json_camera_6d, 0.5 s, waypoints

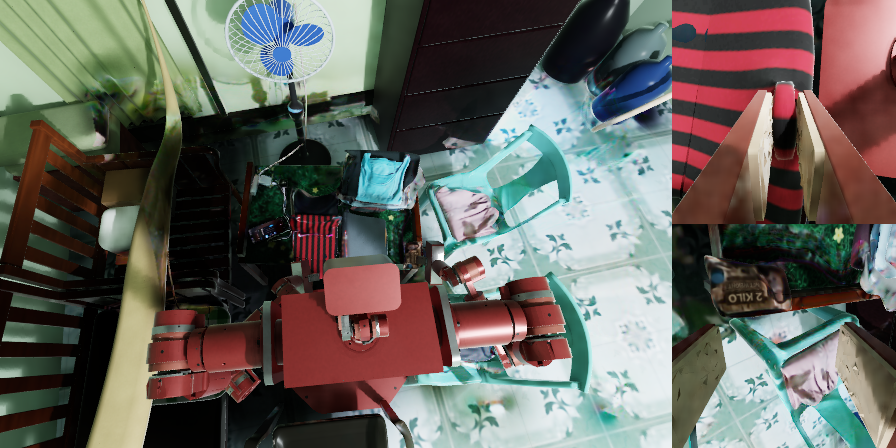R 341 119 1280, 1 -14 99, 0 -99 -14, 51. L -94 214 1385, 32 3 95, 14 99 -8, 9. Camera 1453, -1 -36 -93
{"right": {"position": [0.341, 0.119, 1.280], "rotation": [-1.000, -0.002, 0.005, 0.001, -0.991, -0.135], "gripper": 0.051}, "left": {"position": [-0.094, 0.214, 1.385], "rotation": [0.936, -0.158, -0.314, 0.139, 0.987, -0.083], "gripper": 0.009}}

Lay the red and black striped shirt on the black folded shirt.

{"right": {"position": [0.341, 0.119, 1.280], "rotation": [-1.000, -0.002, 0.005, 0.001, -0.991, -0.135], "gripper": 0.050}, "left": {"position": [-0.096, 0.202, 1.389], "rotation": [0.935, -0.173, -0.308, 0.155, 0.984, -0.082], "gripper": 0.000}}
